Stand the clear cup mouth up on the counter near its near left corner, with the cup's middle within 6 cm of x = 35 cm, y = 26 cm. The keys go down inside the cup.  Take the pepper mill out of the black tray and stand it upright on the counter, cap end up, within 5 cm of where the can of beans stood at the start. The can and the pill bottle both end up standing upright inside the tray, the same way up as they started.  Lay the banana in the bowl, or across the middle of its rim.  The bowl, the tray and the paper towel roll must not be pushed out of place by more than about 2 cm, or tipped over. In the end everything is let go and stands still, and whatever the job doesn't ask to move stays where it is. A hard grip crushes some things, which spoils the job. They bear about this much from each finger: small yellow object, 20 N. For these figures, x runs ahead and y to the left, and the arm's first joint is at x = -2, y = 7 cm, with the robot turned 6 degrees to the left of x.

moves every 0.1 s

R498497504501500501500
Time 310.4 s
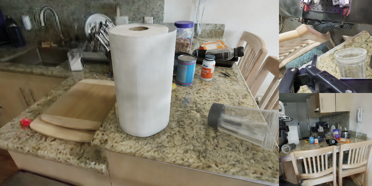C532 R589545331522597493428511432089e670474264

R497494509502501503500
R492485522505502507500
R488476535508504510500
R484463551512506515500
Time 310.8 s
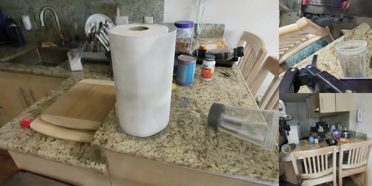C532 R587542336515599497426509434089e670474264

R481454563515507517500
R479448569517507519500
R479446572519507519500
R479449568518507517500
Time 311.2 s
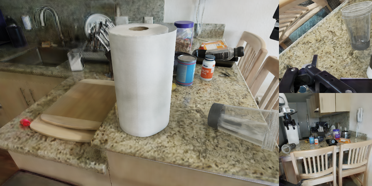C532 R580528356495599513419504441089e669474264

R480453564517507516500
R483461554514506513500
R485467548512505510500
R488476536509504507500
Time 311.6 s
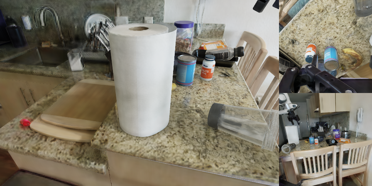C532 R575517370482595527416500445089e668474265

R490482528506503504500
R494488519504503502500
R496492513503502501500
R498494510
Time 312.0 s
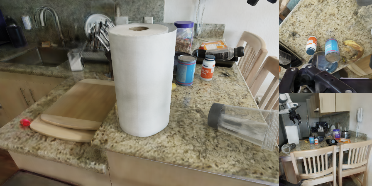C532 R574515374480593531415499447089e667473266

R498495509
R499495508
R499495508
R499496507
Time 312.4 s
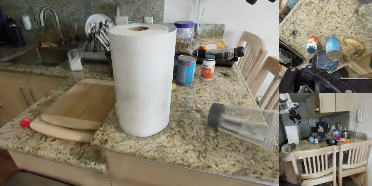C532 R574514375480593532415500447089e667473266

R499497505
R499499503
hold
hold
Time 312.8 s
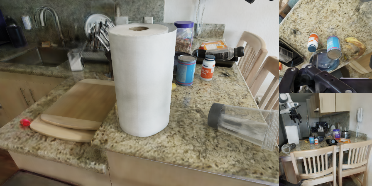C532 R573514376480593532415500448089e666473267

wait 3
R499506496498499499500
R497512492497498498500
R492530483493494496500
R487547473490491493500
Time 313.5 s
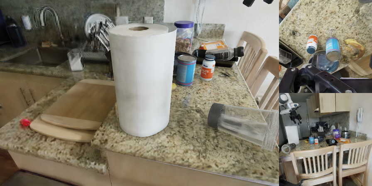C532 R572515376481593531415501447089e666472267

R483566462486487491500
R479578454483484489500
R478584450481483488500
R478586449481482487500
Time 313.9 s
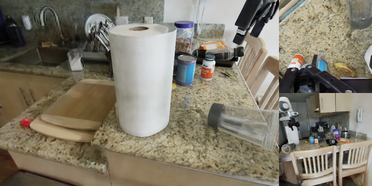C532 R566539364490598515424502436089e661471273

R479583451482483487500
R481579452482483486500
R484567458484485488500
R486557463486487490500
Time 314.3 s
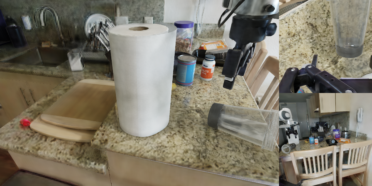C532 R560562352504600501434503425089e653470282

R491540471489490493500
R493526478492493495500
R496511485494495498500
R497502489496497499500
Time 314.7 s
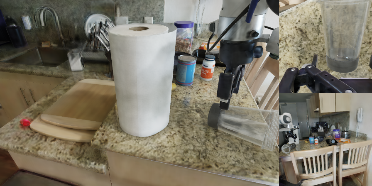C532 R558571348510599495439502421089e648470287

R499498492497498500500
R500497492497498500500
R501498492497498500500
R501498491497498500500
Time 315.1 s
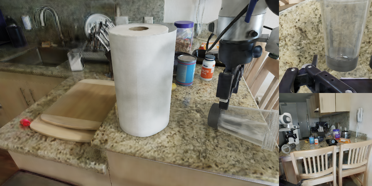C532 R557571347510599495439502420089e647470287

R501498492497499500500
R501498494
R501498497
R501499499
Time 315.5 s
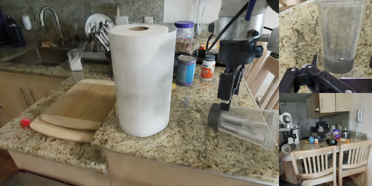C532 R557571345510599493440500420089e647470287

hold
hold
hold
hold
hold
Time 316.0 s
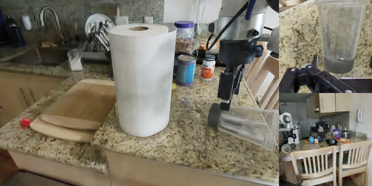C532 R557571346510599493440500420089e647470287

hold
R503504499
R506507498
R507515498
R507522497
R505527497
R503530498
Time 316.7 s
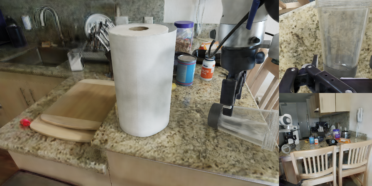C532 R560575345511599492440500420089e647470287

R501531499
R500532500
R499530500
R499527501
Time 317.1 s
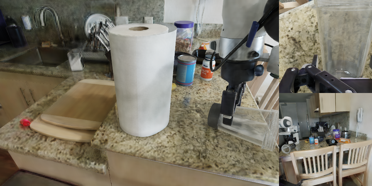C532 R561582344511599492440500420089e646470288

R498520501
R497513501
R497509502
R496507502
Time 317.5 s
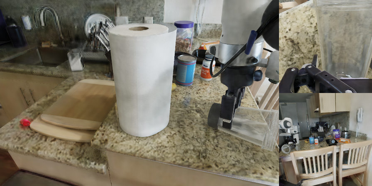C532 R561585344511599492440500420089e646470289

R497507502
R497507502
R498507501
R498505500
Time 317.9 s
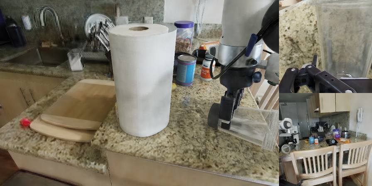C532 R560586344510599492440500420089e646470289

R499503500
hold
hold
hold
hold
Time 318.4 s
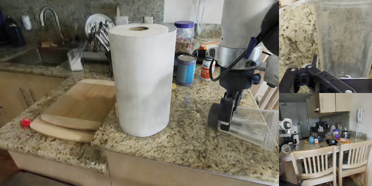C532 R560586344510599493440500420089e645470289

R500499501500500500460
R500499501500500500460
R500499501500500500460
R500499501500500500460
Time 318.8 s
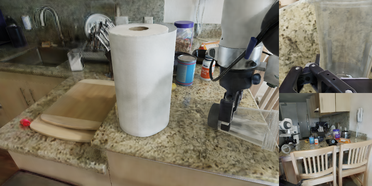C532 R560586344509599493440500420081e645470289

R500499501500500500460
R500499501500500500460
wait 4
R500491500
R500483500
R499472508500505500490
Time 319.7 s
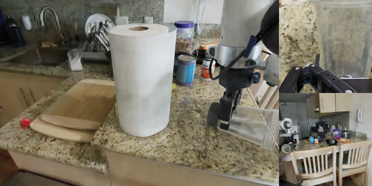C532 R559585345509599493440500420081e645470289

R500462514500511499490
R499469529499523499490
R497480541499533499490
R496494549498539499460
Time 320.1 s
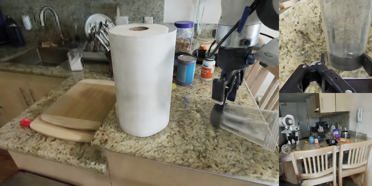C532 R559576354506600494424500435063e645470290

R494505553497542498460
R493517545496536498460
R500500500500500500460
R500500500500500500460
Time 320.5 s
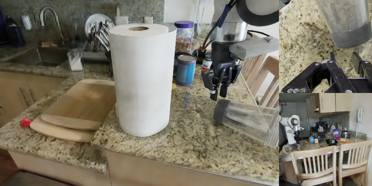C532 R558578365504600491410500456031e641471297

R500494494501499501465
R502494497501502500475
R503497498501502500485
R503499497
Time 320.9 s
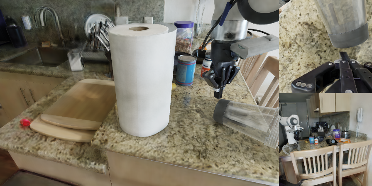C532 R558577365504600492411500455000e642471296

R503499497
R503499497
R506497493500498500540
R508495488500495499540
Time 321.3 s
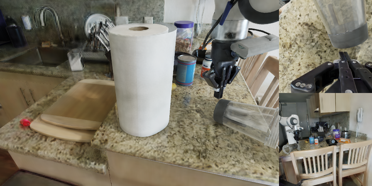C532 R558577364504600492411500455008e642471295

R513490475499486499540
R518485464498479498540
R521482459498475498540
R523481457498475498540
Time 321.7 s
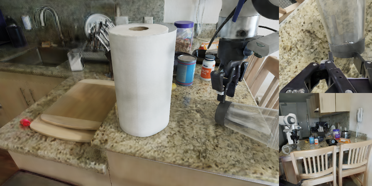C532 R561573356506600493420501440046e646470290

R520485465498479499540
R516490473498484499539
R512495483498490499529
R508499490498494499520
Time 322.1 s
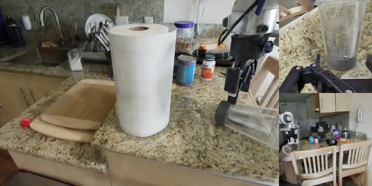C532 R565570350508599494429501430084e652470284

R505501493498496499510
R503501495498497499500
R502500495498497499500
R502500496498497499500
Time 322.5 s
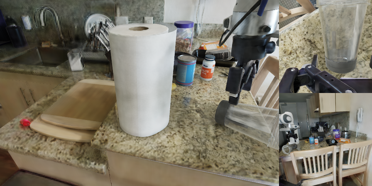C532 R565570349508599493430501429090e652470284

R501500496
R500499497
R499499498
R499499498
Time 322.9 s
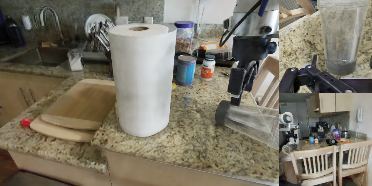C532 R566570348509599492431501427090e652470284

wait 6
R500505500
R501511499
R502520498
R502528497
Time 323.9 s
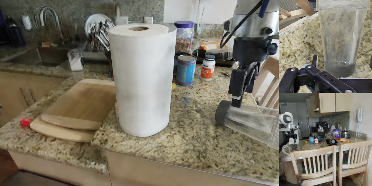C532 R567571347510599492431501427090e652470284

R501533498
R500536499
R499536500
R499535500
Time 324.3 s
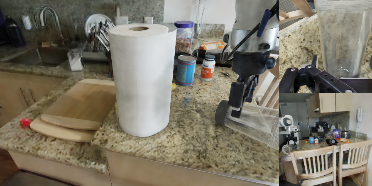C532 R568579346510599491431501427090e651470285

R498531500
R498527500
R498519501
R497514502
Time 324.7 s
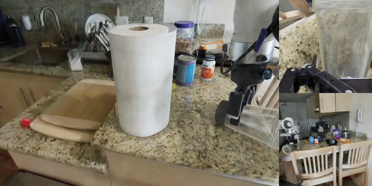C532 R568585346510599491431501427090e649470286

R497510502
R497508502
R497508502
R497508502
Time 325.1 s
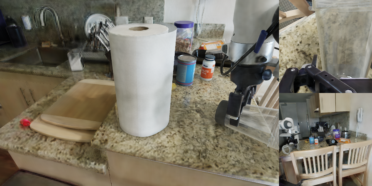C532 R568585346510599492431501427090e649470286

R498508501
R498506501
R499503500
hold
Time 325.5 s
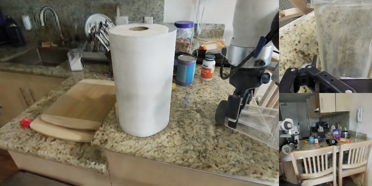C532 R567587346509599492432500427090e649470287

hold
hold
hold
R500499500500500500460
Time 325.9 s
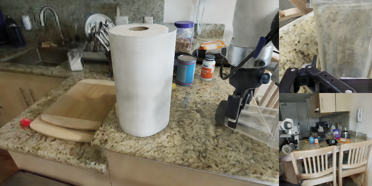C532 R567587346509599492431500427088e649470287

R500499501500500500460
R500499501500500500460
R500499501500500500460
R500499501500500500460
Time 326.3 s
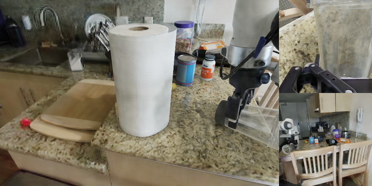C532 R567587346509599492431500427082e649470287

R500499501500500500460
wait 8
R499492502
R498485502
R494478511500505500490
R492472517499511500490
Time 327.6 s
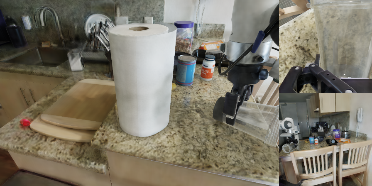C532 R565584348508599493429500429082e648470287

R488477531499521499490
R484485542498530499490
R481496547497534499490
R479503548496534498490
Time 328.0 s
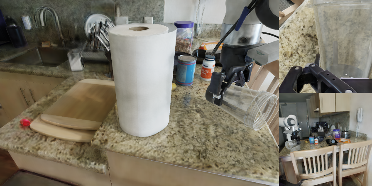C532 R562578360504600493412500452080e646470291

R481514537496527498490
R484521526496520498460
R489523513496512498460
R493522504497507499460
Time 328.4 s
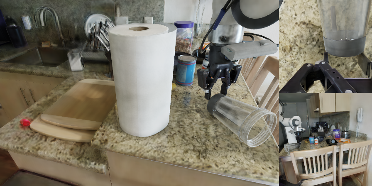C532 R558581369503600490404500471052e640472299

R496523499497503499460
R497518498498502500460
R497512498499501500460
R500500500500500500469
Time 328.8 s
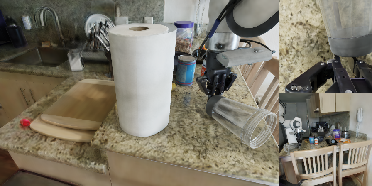C532 R557585369503599489404500472016e638473302

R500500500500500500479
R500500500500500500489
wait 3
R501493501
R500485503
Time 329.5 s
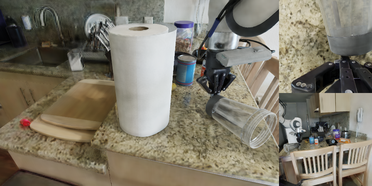C532 R557585370503599489404500472001e638473302

R501471510500498500500
R504460515501496500500
R517467529504485501500
R530478540507475502500
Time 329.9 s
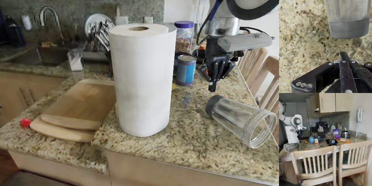C532 R557576376501600493406499466001e639473301

R545494555510464503500
R553504566513456506500
R556510569513453509540
R544510548510464507540
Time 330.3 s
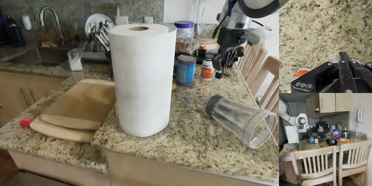C532 R571576397495600504426499432008e642472303

R540509542509465508540
R523505526506473506540
R525506532506470509530
R521506527505475508521
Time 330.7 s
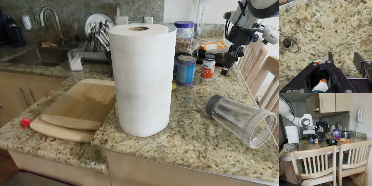C532 R581576408486599507449499414046e644472304

R527508538505470509511
R523509534504474508500
R526510543504470510500
R529510552504466511500
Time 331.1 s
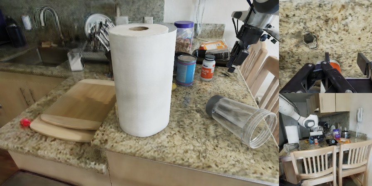C532 R590578418475597506474499403053e645473309

R528510553503467511500
R526510550501469510500
R515508538500476508500
R506506528499482506500
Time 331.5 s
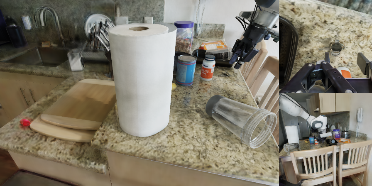C532 R600580431465594500500500400053e645477320

R498504517499488504500
R494502509499492503500
R493501505500495502500
R495500502500496502500
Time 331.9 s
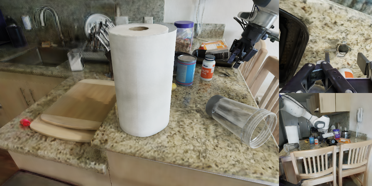C532 R600581434464593498506500400053e644479324

R495500501500497502500
R496500501499497502500
R497501501
R498501501
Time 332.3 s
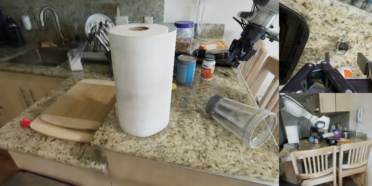C532 R599580434463593497508500400053e644480324

R500501501
hold
hold
hold
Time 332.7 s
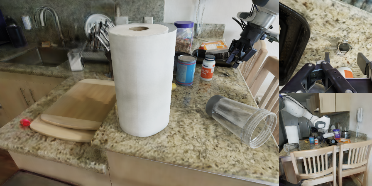C532 R599581434462593496509499400053e644480325

hold
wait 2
R499500497500506500500
R499501495500511499500
R497504492501519499500
